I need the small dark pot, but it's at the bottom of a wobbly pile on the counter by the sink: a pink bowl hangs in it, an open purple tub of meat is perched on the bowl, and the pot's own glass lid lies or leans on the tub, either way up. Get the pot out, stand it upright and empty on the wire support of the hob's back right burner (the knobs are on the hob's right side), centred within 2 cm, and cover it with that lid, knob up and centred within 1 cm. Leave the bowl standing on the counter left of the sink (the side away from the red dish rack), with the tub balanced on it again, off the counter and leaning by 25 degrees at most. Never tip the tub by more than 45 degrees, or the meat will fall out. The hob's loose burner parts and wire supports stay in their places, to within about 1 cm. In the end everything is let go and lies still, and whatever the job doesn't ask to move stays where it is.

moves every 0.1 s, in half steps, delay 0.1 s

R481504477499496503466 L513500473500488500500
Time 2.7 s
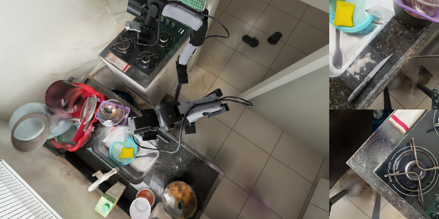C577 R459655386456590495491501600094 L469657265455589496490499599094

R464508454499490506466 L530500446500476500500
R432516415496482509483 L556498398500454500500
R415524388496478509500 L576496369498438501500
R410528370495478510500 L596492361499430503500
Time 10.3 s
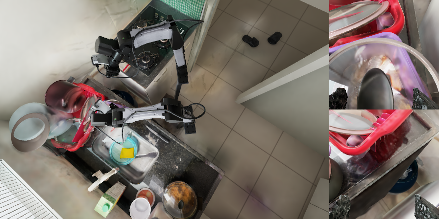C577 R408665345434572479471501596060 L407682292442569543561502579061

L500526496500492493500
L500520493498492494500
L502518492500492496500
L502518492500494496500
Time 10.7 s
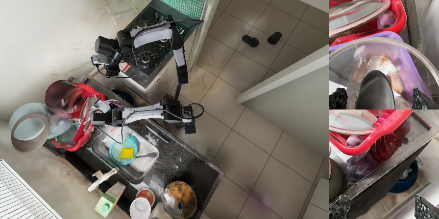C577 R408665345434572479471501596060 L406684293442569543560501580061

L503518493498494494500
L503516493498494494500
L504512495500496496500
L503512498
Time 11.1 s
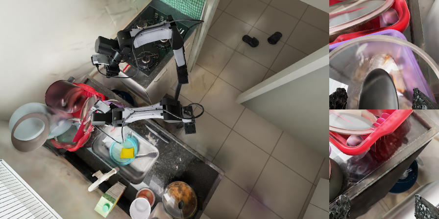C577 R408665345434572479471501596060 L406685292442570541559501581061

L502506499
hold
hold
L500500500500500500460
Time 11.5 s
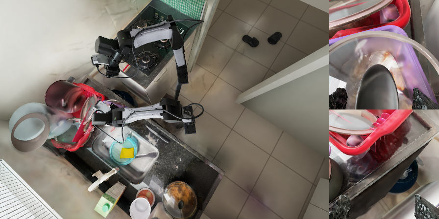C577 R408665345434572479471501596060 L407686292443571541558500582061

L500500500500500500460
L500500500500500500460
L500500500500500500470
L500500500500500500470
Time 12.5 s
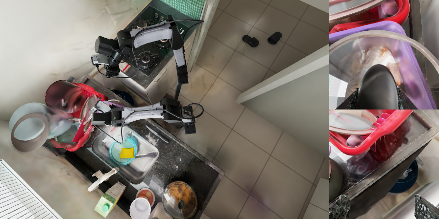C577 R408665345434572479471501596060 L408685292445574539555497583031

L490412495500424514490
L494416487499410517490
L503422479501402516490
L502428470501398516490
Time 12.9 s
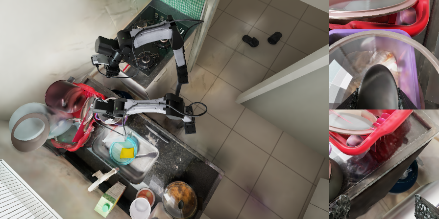C577 R408665345434572479471501596060 L407684294438577517526499597031

L500428467500394519490
L501426464498402520490
L493420462499408524490
L484424463498424527490
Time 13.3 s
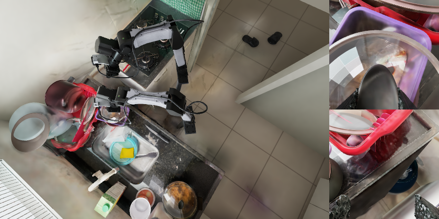C577 R408665345434572479471501596060 L410684295440579487482502598031

L483432466497436525490
L485434472498456523490
L483432477497472525490
L487430482499484524490
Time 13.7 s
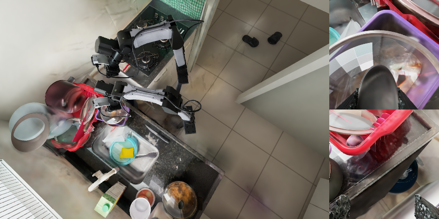C577 R408665345434572479471501596060 L409683292444578470457504590031

L489432486497488521490
L488434489497492521490
L486434490497494521490
L489442490497494518490
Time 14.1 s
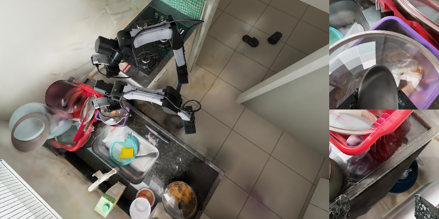C577 R408665345434572479471501596060 L409682291443576468453503588031

L496452493499496513490
L500464496499498510490
L502474499500500507490
L503482501
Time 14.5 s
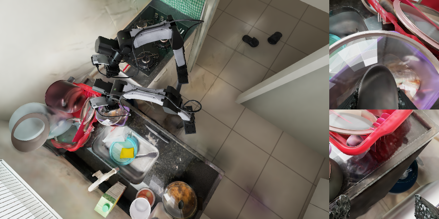C577 R408665345434572479471501596060 L407677290440572465451501587031

L506488501
L503494501
hold
L501508502
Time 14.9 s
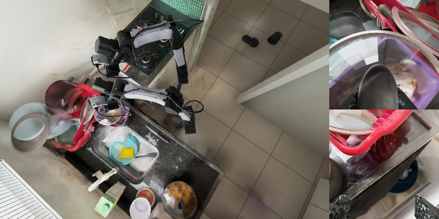C577 R408665345434572479471501596060 L407674290438570466451500587031

L501508502
L501508502
L500508500
L500508500
L500508500
L500508500
L500508500
L500516500500500496490
L499524498
L498538497501500494490
L498554497503500493490
L500558496502500492490
L500556500502502492490
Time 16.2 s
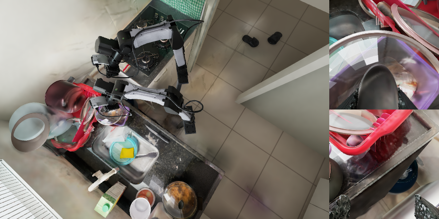C577 R408665345434572479471501596060 L407677291438571466451500587031

L499548498
L501546497
L502540496
L502534496
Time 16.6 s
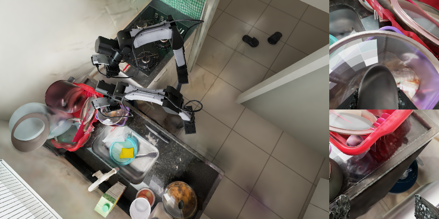C577 R408665345434572479471501596060 L407682291438571467452499588031

L502526496
L501522494
L502518496
L501518494
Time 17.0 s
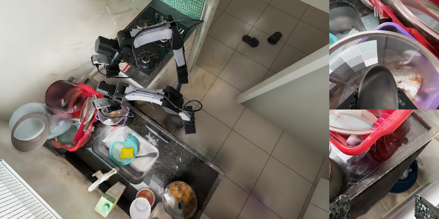C577 R408665345434572479471501596060 L407684291439572467452500588031

L501516494501500497525
L502518496501500497525
L502514496500500496521
L507518493500500493500
L506516494500500493500
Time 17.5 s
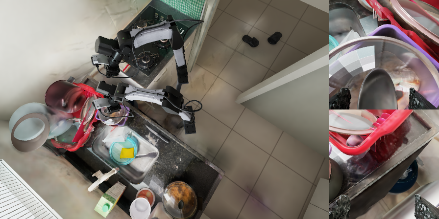C577 R408665345434572479471501596060 L406684291438571467452499588054

L505516497
L504514502
L500512504
L511494510
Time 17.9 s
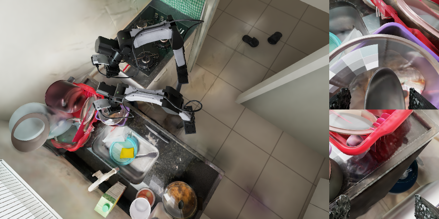C577 R408665345434572479471501596060 L407685290439572466451500587054

L521476515
L539440520
L553402523503502508500
R503504472500498500500 L571396488505512508500
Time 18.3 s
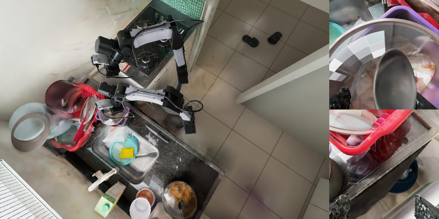C577 R408665345434572479471501596060 L413685290445576466453505588054

R509506442500494500500 L582406446509520506500
R518514394499488503500 L599444409508530495500
R524520355500484504500 L600478396505538485500
R533528339499484503500 L587498417504542481500
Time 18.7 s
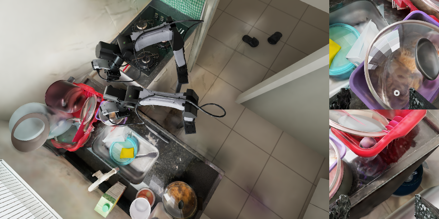C577 R410665334434571475465501594060 L428671279442577473458500591054

R537534342501486502500 L575502438505546482500
R535526364502490503500 L552500462504542488500
R531514381500494504500 L540498477505536492500
R519496410498498508500 L519496497503528498500
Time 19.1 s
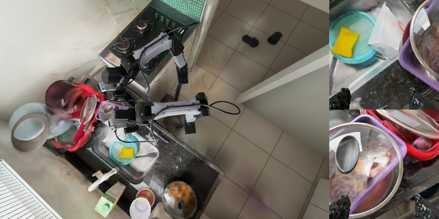C577 R418673308438572468454500589060 L441671264446583482471502596054

R509484428496500509500 L507498507503520501500
R500482460496502509500 L499498513503512501500
R495482477497502507500 L498498508503508501500
R494482490497504507500 L497496507
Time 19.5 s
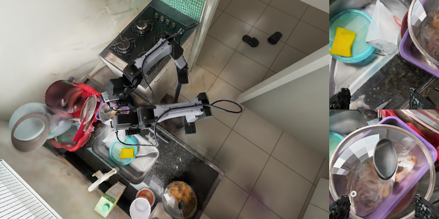C577 R421674298438571466451499587060 L443671264446583488480501598054

R495484492 L498496504
R495484492 L498498504
R496486490 L498496501
R496486490
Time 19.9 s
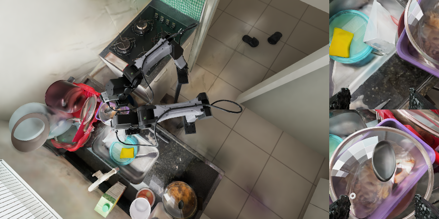C577 R420673298437570467453499588060 L443671265446583489481500598054

R497490492
R497496495
R499500498
L499496498
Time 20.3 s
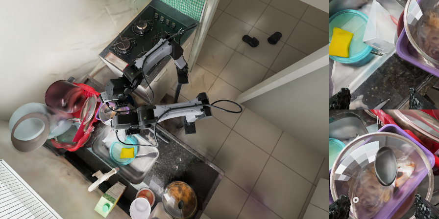C577 R420672297435569467453499588060 L443671265446583490482500598054

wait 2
R487514494499498498500
R472528489498498497500
R453552482498498494500
R442568480499498491500
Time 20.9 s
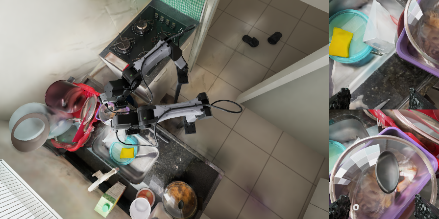C577 R418674294435568466453499588060 L443671265446584490482500598054

R445562485497498492500
R454546491497498495500
R470524493
R475512494
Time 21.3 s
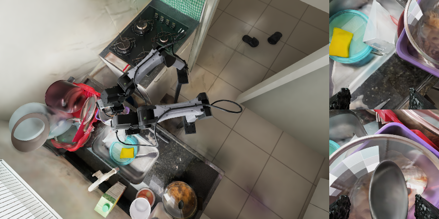C577 R410685291437570467453500589060 L443671265446583490482500598054

R486506500
R489504505
R493504507
R493502507
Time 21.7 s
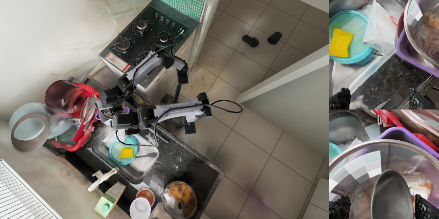C577 R408685289437570466453501588060 L443671265446583490482500598054

R494504509
R494504509
R494504509
R498504504
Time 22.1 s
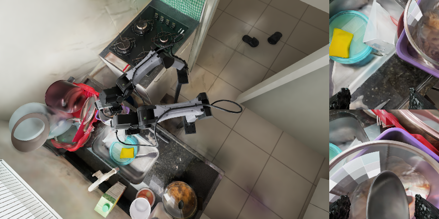C577 R407685290437570465453502588060 L443671265446583490482500598054

hold
hold
hold
hold
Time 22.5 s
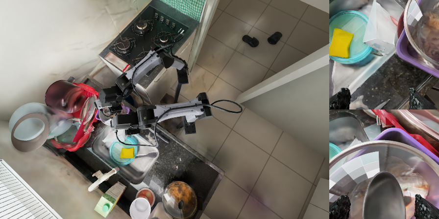C577 R407685291438570465452502588060 L443671265446583490482500598054

R500502500502502499460
R500502500502502499460
R500500500500500500461
R502500499500500500470
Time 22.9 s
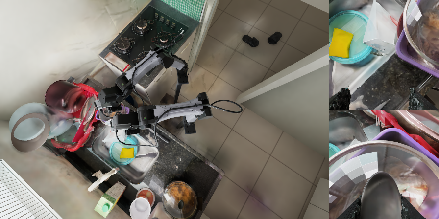C577 R407686291437570465453502588031 L443671265446583490482500598054

R502502499500500500470
R503500501500500500470
R502478499
R499456498497500502490
R495412496494500509490
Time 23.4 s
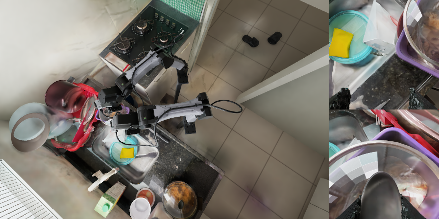C577 R407685291438571466453501588031 L443671265446583490482500598055

R490372492488500515490
R502350529486508519490
R515346569485516521490
R539380625489528516490
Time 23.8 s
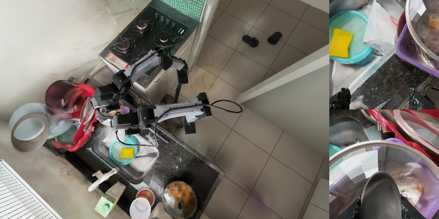C577 R407677291439571465453502588031 L443671265446583490482500598055

R554394667491538515490
R558410686491542515490
R558428686492544514490
R561454682494544513490
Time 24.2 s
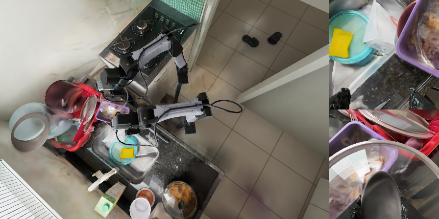C577 R416671315434571475466502594031 L443671265446583490482500598055

R560472677496542512490
R562482676496542512490
R563484673498542511490
R563488671498540511490 L487506525492506498477
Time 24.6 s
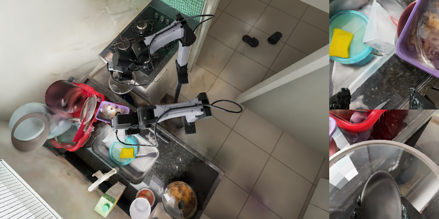C577 R426673343431572490487501599031 L443671265446583490482500598055

R562492669498540511490 L477512550485512495477
R564502668498538511490 L457524593473524491489
R562508662499536510490 L441538620462532489500
R563518652501532509490 L433550633455536486500
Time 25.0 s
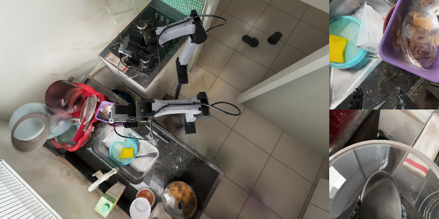C577 R435677373431572506510502599031 L439671276446583489492508599033

R563524647503528508490 L430548629451536486500
R562536643503526508490 L438540611453532490500
R560542640504524507490 L447536595456528490500
R553554613504518507490 L460528571462520493500
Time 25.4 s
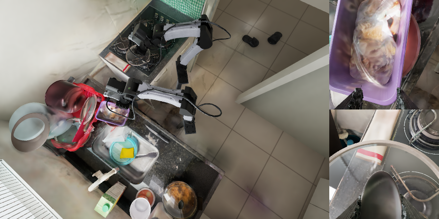C577 R445685400434572521532501595031 L429678299448584483515528595033

R543564591503512505490 L466524555468516494500
R529568550503502505490 L480518529478510495500
R517566523503498505490 L490514511485506498500
R508568502502494503490 L497514502489502498500
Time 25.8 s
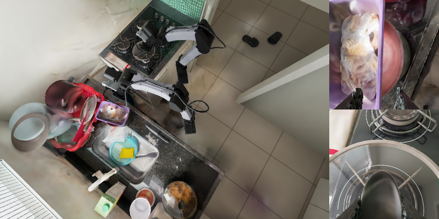C577 R452697417436571530543500590031 L424680308448583477524539589033

R505570497 L498514504492502498500
R505560497 L499514506493502497500
R506552498 L499516506495502496500
R506536498 L497516507
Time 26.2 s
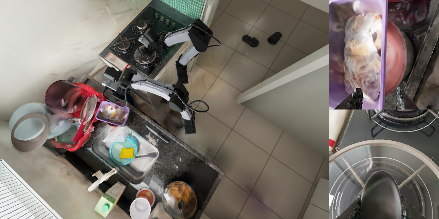C577 R452709417436571529541500591031 L424679307448582476524541588033

R504526500 L498514504
R504512500 L499506503
R503502501
R506500498
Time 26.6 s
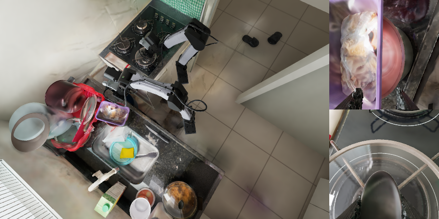C577 R452714416435571528541501591031 L424682308449582475525542587033

R504500500
R504500500
R504500500
R504500500
R506500498
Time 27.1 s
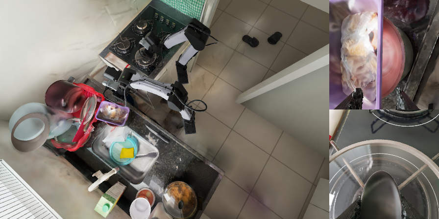C577 R452714416435570529541501591031 L424681308449582475525542587033

R504498500
R504498500
hold
hold
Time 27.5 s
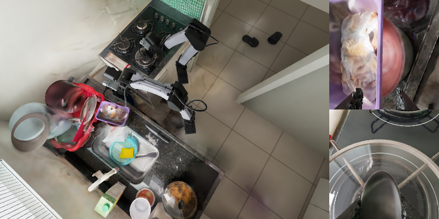C577 R453714416434570529540501591031 L424681308449582475525542587033

hold
hold
hold
R498498501500500500530 L492512495
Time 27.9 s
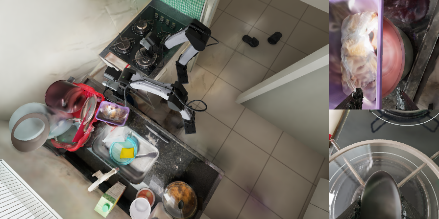C577 R453714416434570529540501591031 L424681308449582475525542587033

R498498501500500500530 L484526489
R498498501500500500524 L468552480500500496500
L463582471498500489500
R508486497 L465596463498498485500
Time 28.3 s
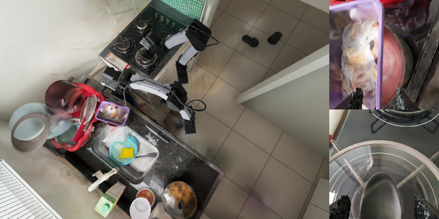C577 R453714416434570529540500592060 L420683308447581475524542587033

R515472493 L471592466499500487500
R522438491 L482576476500502488500
R526412488502500506500 L488566481499502491500
R518400491504500510500 L494556483499502491500
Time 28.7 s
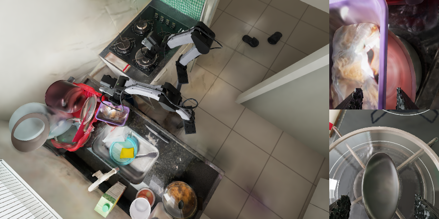C577 R459711414438573527541501591060 L413693304449582474524542587033

R512402493506500513500 L499552484499502491500
R508426495504500510500 L504544483501500490500
R507444496502500506500 L506536487501500490500
R498462501 L507532489500500493500
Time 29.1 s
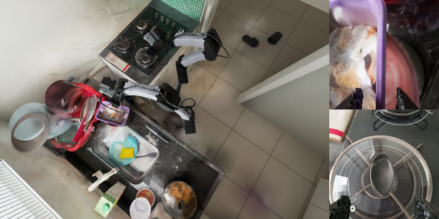C577 R463699412435571528541501591060 L412696303449582474525542587033

R493474504 L508528490500500493500
R492482503 L508526490500500493500
R491484501 L508526490500500493500
R491484501 L508524490
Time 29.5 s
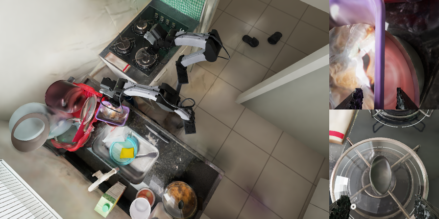C577 R464697412435571529541501591060 L412697303450583474525542587033

R491484501 L506518494
R493488500 L502510499
R496494498
hold
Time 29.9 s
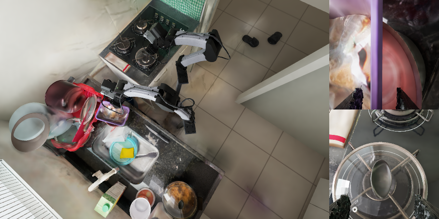C577 R463695412434569529541501591060 L413700302452584474526542587033

hold
hold
hold
L500500500500500500467
L500500500500500500467
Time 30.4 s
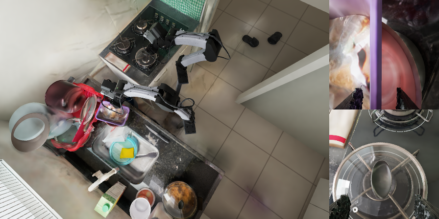C577 R463695412434570529541501591060 L413700302452584474526542587022

L500500500500500500490
L501500502500500500495
L501500502500500500495
L501500502502500499495
L498480501
L494460502
